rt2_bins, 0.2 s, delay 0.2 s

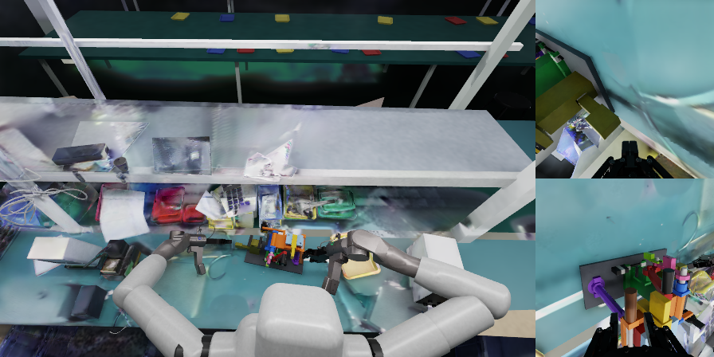R 337 -105 221, 17 47 -86, 16 85 50, 30. L 484 242 42, 26 -78 -57, 31 63 -71, 0. Camera -52 57 1192, 63 0 -77, 2 -100 1

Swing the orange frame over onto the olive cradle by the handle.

0 130 135 116 128 128 128 146 128 128 128 128 128 128 255
